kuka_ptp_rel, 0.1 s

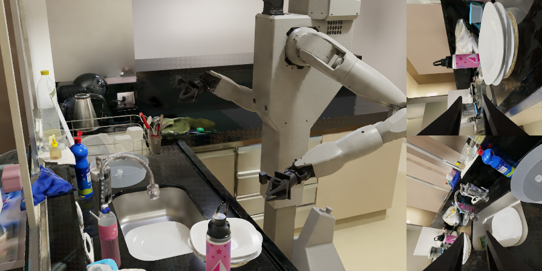R joints 18 -11 -6 137 -94 -42 -32, 460 -165 502, 82 52 -25, 5 -50 -86, 27. L joints -53 32 6 -119 -44 36 -23, 307 464 296, 87 47 -14, -13 -7 -99, 25. Torso joints -67. Base. Camera 947 1695 1025, -29 -89 -34, -95 31 0

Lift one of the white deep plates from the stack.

R: GRIP(27.2)
L: PTP_REL {A1 0.04, A2 0.00, A3 -0.18, A4 0.05, A5 0.00, A6 0.42, A7 0.00}
L: GRIP(25.5)
